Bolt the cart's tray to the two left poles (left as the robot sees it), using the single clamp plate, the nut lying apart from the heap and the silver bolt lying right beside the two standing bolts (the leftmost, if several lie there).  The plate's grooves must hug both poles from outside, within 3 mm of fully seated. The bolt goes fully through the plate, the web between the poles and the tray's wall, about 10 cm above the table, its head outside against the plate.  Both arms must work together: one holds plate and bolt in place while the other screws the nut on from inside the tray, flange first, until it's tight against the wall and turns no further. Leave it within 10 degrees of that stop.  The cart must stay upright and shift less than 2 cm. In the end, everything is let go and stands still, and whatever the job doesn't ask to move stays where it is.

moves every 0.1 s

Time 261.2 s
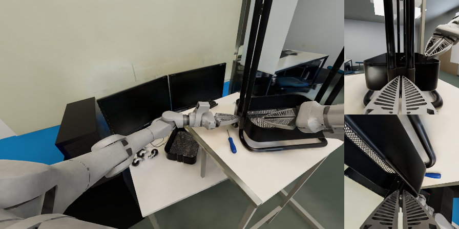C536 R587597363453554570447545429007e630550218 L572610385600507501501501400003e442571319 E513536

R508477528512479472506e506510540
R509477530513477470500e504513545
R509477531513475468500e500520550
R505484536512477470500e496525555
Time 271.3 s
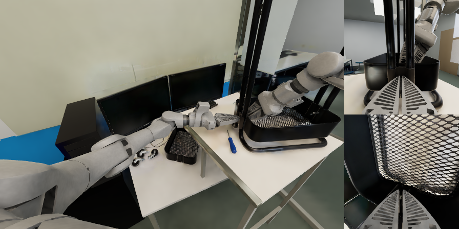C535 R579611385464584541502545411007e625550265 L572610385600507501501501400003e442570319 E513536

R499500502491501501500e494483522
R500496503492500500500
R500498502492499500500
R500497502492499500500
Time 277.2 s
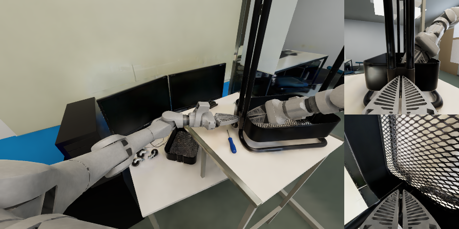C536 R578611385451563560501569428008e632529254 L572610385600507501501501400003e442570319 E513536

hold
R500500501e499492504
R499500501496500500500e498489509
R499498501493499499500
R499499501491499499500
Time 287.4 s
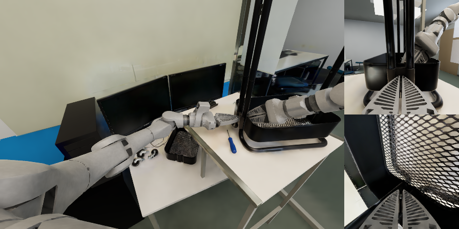C536 R578611385451565558501567426007e630519259 L573610385600507501501501400003e442571319 E513536

R499501501491500499500
R499501501490500499500
R499501501489500499500e494500516
R499501501489500500500e492503518
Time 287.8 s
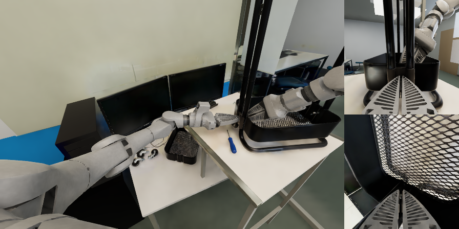C536 R579610385452573548501555416007e627517265 L573610385600507501501501400003e442571319 E513536

R499502501488500501500
R499502501488499500500
R498502501488499500500
R498502501488500500500
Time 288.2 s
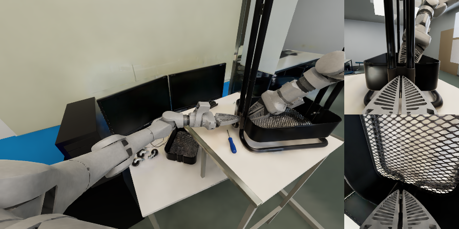C536 R579611384451580534501539408007e623518274 L573610385600507501501501400003e442571319 E513536

R498502501489500500500
R498502502489500500500
R498502502490500500500
R498502503492500500500
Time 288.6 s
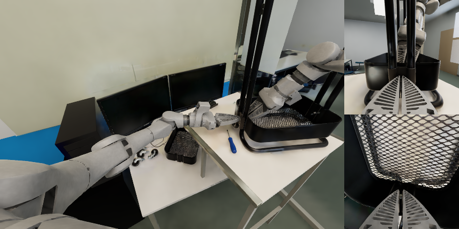C536 R579611384451585521502525403007e617521282 L573610385600507501501501400003e442571319 E513536

R498502503494501500500
R498502502496501500500
R498502502
R498501502e495497505
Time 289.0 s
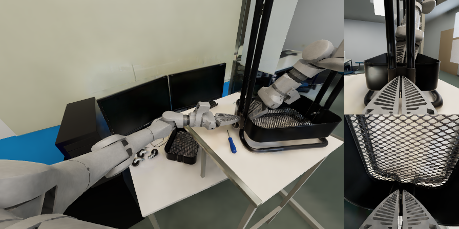C536 R579611385451586517501520402007e614523286 L573610385600507501501501400003e442571319 E513536

R498500501
R498500502
R499500501
R499500501
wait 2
R500501501500500500507
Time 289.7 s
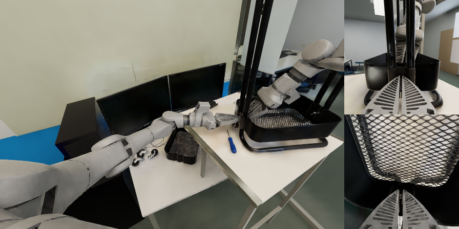C536 R578611385452586517501520402007e613522286 L573610385600507501501501400003e442571319 E513536

R501501500500500500507
R501501500500500500505
R501501500500500500505 L501500500
R501501500501500500505
R501501500504500500505e505486494
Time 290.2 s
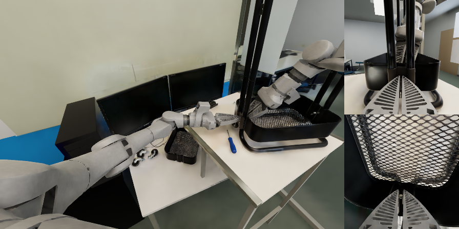C536 R579612385452585519501522402010e614521285 L573610385600507501501501400003e442571319 E513536

R501500500506500500504e507482491
R498495501509499501500
R500496501511499501500
R500496500513500501500
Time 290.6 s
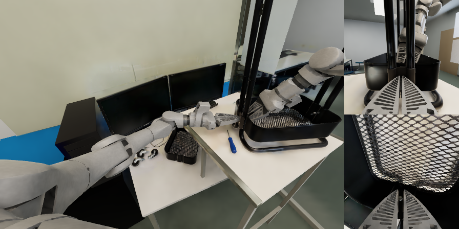C536 R579612385451582530501535406011e619515279 L573610385600507501501501400003e442571319 E513536

R500496500514500500500
R500495499514500500500
R500496499514500501500e518504472
R500497499515500501500e519512471
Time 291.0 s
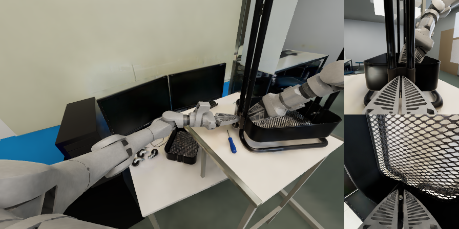C536 R579611385451574546502554416012e625513269 L573610385600507501501501400003e442571319 E513536

R501499500514501501500
R501499499512501501500
R501499499510500501500e510514480
R501500499507500500500e508516484
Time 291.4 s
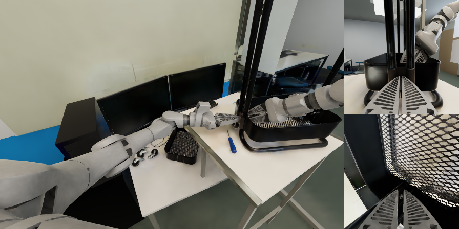C536 R579610385451565558502567426012e629517260 L573610385600507501501501400003e442571319 E513536

R501502499505501501500
R501502499
R501503499
R501503500
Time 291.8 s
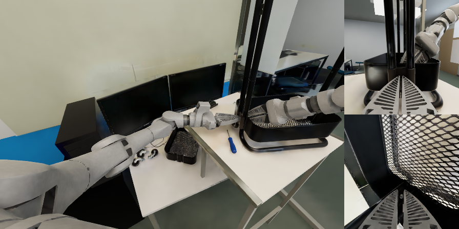C536 R579610385450562560500570428012e630519258 L573610385600507501501501400003e442571319 E513536

R501503499
R500502499
hold
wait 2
R500501500500500499494
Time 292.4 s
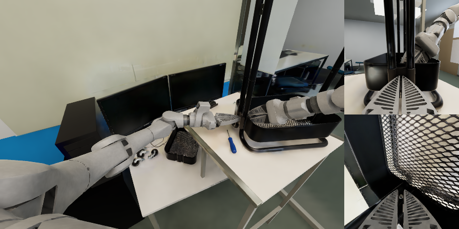C536 R579610385451563560501570428010e630519258 L573610385600507501501501400003e442571319 E513536

R500501500500500499494
hold
hold
hold
R500500501499500500500
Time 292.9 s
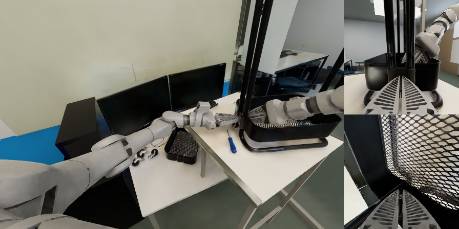C536 R579611384451563560501570428008e630519258 L573610385600507501501501400003e442571319 E513536

R499501501496500500500
R499500501493500500500e498503507
R500500501491500500500e497502510
R500501500490501501500
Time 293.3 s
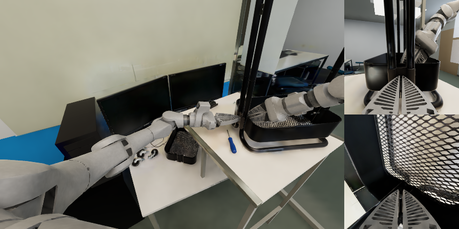C536 R579611384451569553501562421008e629519261 L573610385600507501501501400003e442571319 E513536

R499501501489500500500
R499501501488500500500
R499501501488500500500
R499501501488500500500
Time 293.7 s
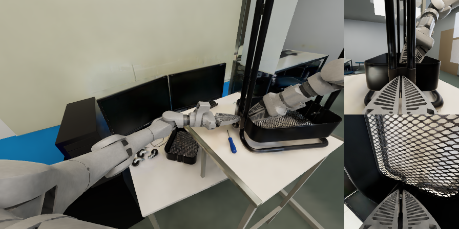C536 R579611384451577541501547412008e625518269 L573610385600507501501501400003e442571319 E513536

R499501502488500500500
R499501503488500500500
R499501503489500500500
R498501503490500500500
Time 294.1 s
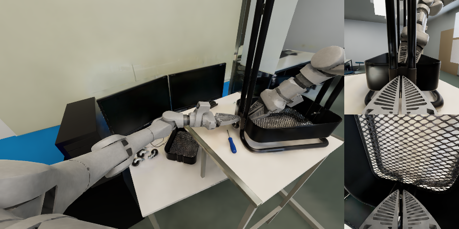C536 R579611384451583527502532405008e620519278 L573610385600507501501501400003e442571319 E513536

R499501503491500500500
R499501503491501500500
R499501503494501500500
R499502503496501500500
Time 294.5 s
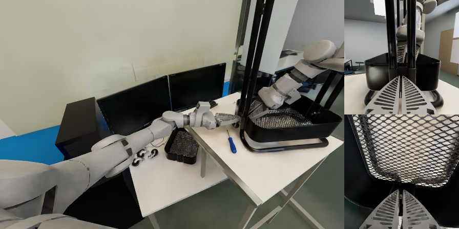C536 R579611384452586518502521402008e615523285 L573610385600507501501501400003e442571319 E513536

R499501502
R499500502
R499500502
R499500502
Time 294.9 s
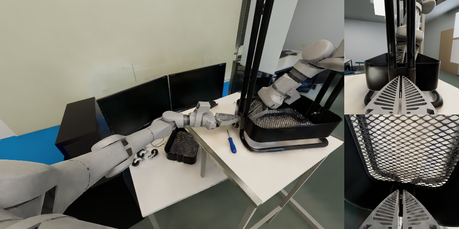C536 R579611384452586517501520402008e613522286 L573610385600507501501501400003e442571319 E513536

hold
hold
hold
R500500500500500501506
R500500500500500501506
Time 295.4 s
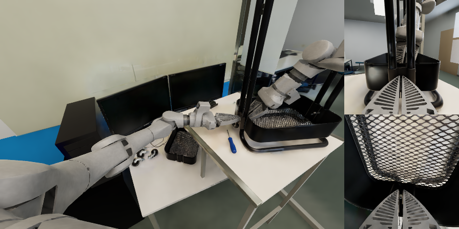C536 R579611384451586517501520402009e613522286 L573610385600507501501501400003e442571319 E513536

R500500500501500500505
hold
R499498501504500501500
R500499501506500501500
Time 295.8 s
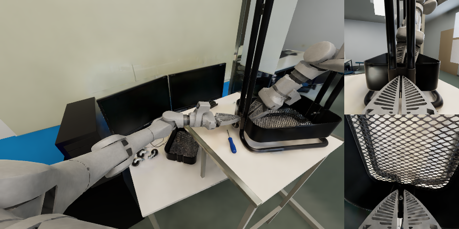C536 R579612384452585520501524403012e615519284 L573610385600507501501501400003e442571319 E513536

R500498501509500501500
R499497500511500501500
R499496500513500501500e516483477
R499495500514500501500
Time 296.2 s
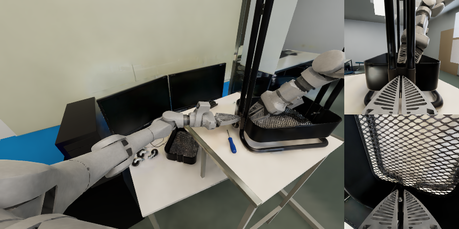C536 R580612384452581534501539408012e621514276 L573610385600507501501501400003e442571319 E513536

R497494500515499502500
R497495501515499502500
R498497500514500502500
R498497500514500501500e517515471
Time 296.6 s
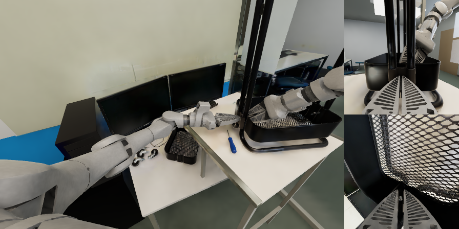C536 R579611385451572550503558419012e626513267 L573610385600507501501501400003e442571319 E513536

R499497499512500501500e516520473
R501499499510502503500
R501502499507502502500
R501502499505501501500
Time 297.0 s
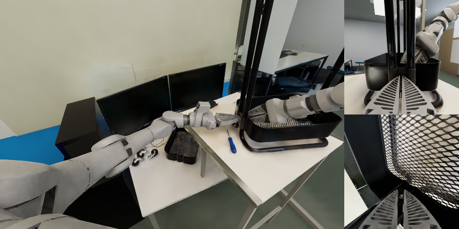C536 R579610385451564559502569427012e630518259 L573610385600507501501501400003e442571319 E513536

hold
Re502507496
Re502506497
R501503499
